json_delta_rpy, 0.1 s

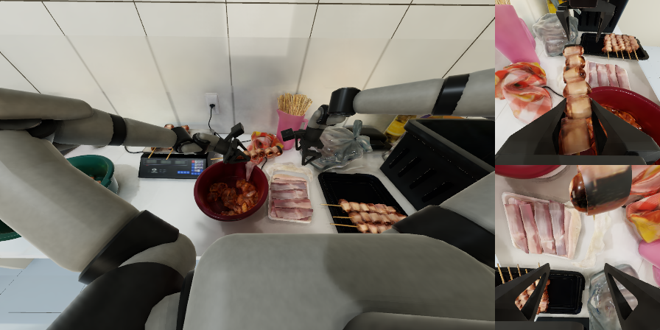R 492 -162 163, 0 10 -99, 100 0 0, 89. L 485 61 165, 9 -86 -50, -100 -10 -1, 37. Base. Camera 64 62 539, 70 -1 -71, 0 -100 1

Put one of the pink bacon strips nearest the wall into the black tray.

{"right": {"position": {"x": -14.6, "y": -12.0, "z": -14.3}, "rotation": {"roll": 1.3, "pitch": 0.5, "yaw": -0.7}, "grip": 1.00}, "left": {"position": {"x": 0.1, "y": 25.4, "z": 1.4}, "rotation": {"roll": 0.1, "pitch": 0.3, "yaw": 3.8}, "grip": 0.35}}
